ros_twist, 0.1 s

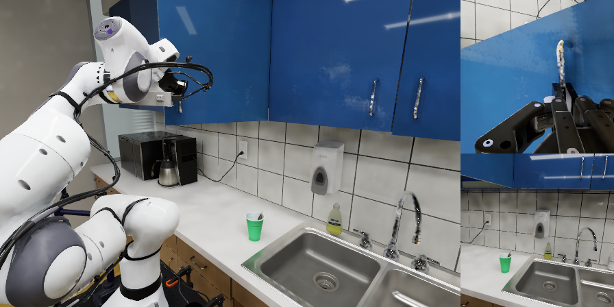R 233 111 678, 79 46 -41, -50 87 1, 8. Camera -239 -634 675, 67 70 -23, 72 -69 0

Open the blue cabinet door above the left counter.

twist: {linear: {x: 0.001, y: 0.004, z: 0.008}, angular: {x: 0.00, y: 0.00, z: 0.00}}
gripper: {position: 0.022}
